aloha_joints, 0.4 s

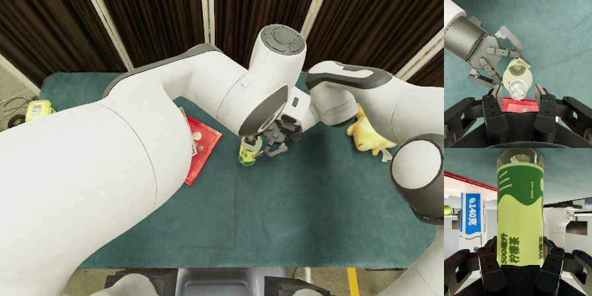R joints -24 48 24 -104 40 90 -11, 460 -60 112, -55 81 -19, -83 -56 0, 55. L joints -14 6 -20 -122 2 128 28, 459 -59 234, 0 0 -100, -95 32 0, 47. Camera 161 11 864, 36 2 -93, 8 -100 1
[-0.250, 0.097, -0.350, -2.136, 0.044, 2.226, 0.487, 0.55, -0.410, 0.831, 0.419, -1.810, 0.706, 1.578, -0.189, 0.64]

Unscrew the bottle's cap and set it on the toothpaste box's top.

[-0.251, 0.107, -0.349, -2.135, 0.049, 2.234, 0.478, 0.00, -0.411, 0.831, 0.419, -1.810, 0.705, 1.578, -0.187, 0.18]
